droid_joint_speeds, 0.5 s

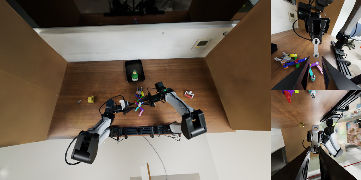R joints 17 87 51 -48 -71 107, 204 -23 184, -24 92 -32, -97 -20 15, 21. L joints -14 67 8 38 64 10, 187 43 157, 18 -97 -16, -96 -20 17, 30. Camera 28 26 910, 37 0 -93, -4 -100 -1

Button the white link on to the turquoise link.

[0.00, 0.00, -0.01, 0.02, -0.01, 0.01, 1.00, -0.24, 0.00, 0.07, -0.07, -0.27, -0.04, 0.69]
